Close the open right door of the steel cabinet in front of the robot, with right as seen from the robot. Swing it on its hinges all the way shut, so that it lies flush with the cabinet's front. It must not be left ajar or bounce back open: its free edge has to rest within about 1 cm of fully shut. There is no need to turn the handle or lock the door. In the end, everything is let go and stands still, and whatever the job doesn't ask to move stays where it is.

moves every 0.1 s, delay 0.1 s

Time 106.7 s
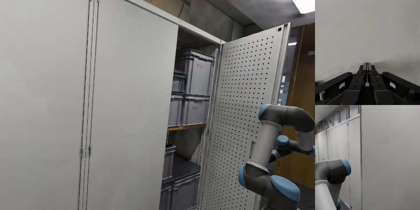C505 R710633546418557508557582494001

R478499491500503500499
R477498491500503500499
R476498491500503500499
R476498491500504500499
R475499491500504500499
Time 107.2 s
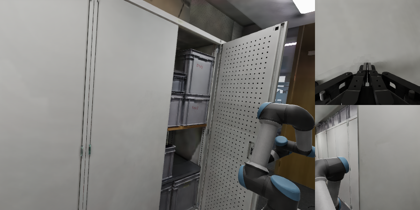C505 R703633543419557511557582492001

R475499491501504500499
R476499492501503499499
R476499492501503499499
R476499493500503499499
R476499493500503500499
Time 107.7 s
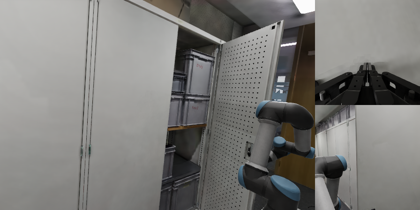C505 R696633541419557514556582490001

R475499493500504500499
R475499493500504500499
R475499493500504500499
R475499493500504500499
R476499493500503500499
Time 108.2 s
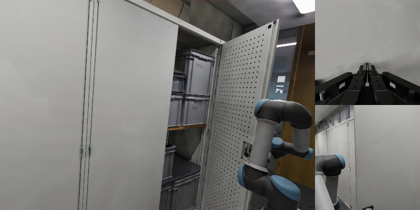C505 R689633539420557517556582488001

R476499494501503500499
R476499495501503500499
R475499495501503500499
R475499495500504500499
R474499495500504500499
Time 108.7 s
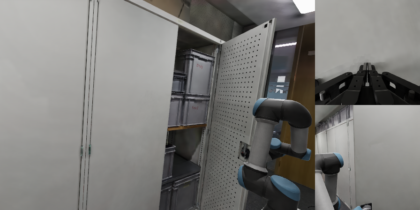C505 R682633538420557519555582486001

R474499495500504500499
R474499495500504500499
R475499496500503499499
R476500496500503499499
R475500497500503499499
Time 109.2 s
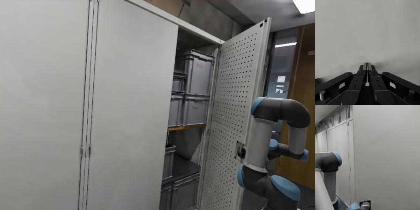C505 R675633536421557522555582484001

R475500497501503500499
R475499497501504500499
R474499497501504500499
R474499497500504500499
R474499498500504500499
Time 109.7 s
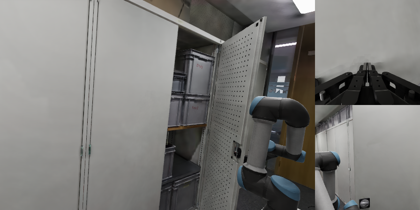C505 R668633536422557525555582482001

R475499498500503500499
R475500498500503500499
R475500499500503500499
R475500499500503500499
R475499499500503500499
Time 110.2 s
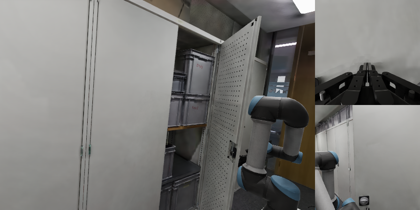C505 R660633535423557528554582480001

R474499499501504500499
R474499500501504500499
R474499500501504500499
R475500500500503500499
R475500500500503500499
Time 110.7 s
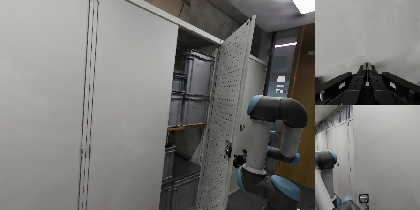C505 R653633536424557531553582478001

R475500500500503500499
R475499501500503500499
R474499501500504500499
R474499502501504500499
R474499502501504500499
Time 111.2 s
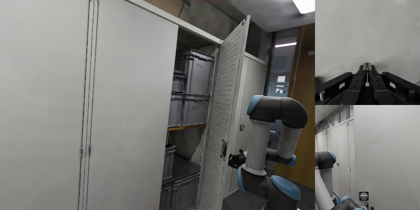C505 R646633536425557533552582476001

R474499502501504500499
R475499501500503500499
R475500502500503500499
R475500502500503500499
R475500503500503500499
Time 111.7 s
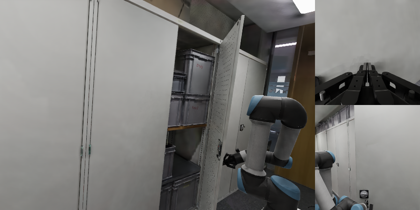C505 R639633537427557536552582475001

R475500503500503500499
R475500503500503500499
R475500503500504500499
R474500503500504500499
R475500503500504501499
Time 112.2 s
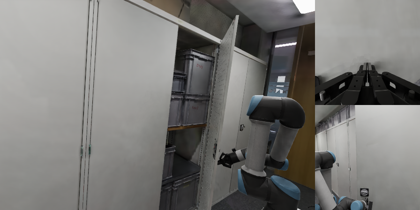C505 R631633539428558539551582473001

R475500504500503501499
R476501504500503501499
R476501505500503500499
R475501505500503500499
R475501505500503500499
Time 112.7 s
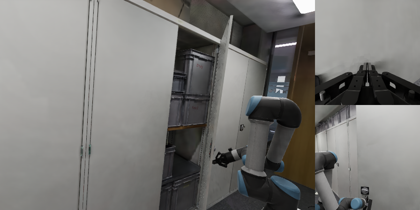C505 R624633540429557541550582471001

R475500506500504500499
R475500506500504500499
R477500506500504500499
R477500507500503500499
R477500508500503500499
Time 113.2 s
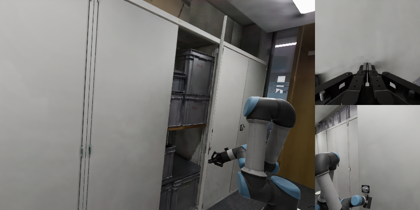C505 R617633542431557544548582469001

R477500508500503500499
R477500509500503500499
R477500509500504500499
R477499509501504500499
R477499509501504500499
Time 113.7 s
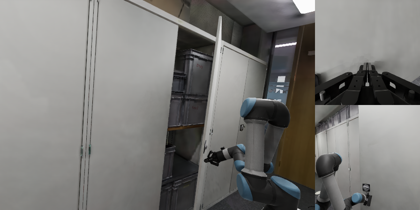C505 R610633545432558546547582467001

R478499509501503500499
R478500509500503500499
R478500510500503500499
R478500510500503500499
R477500511500504500499
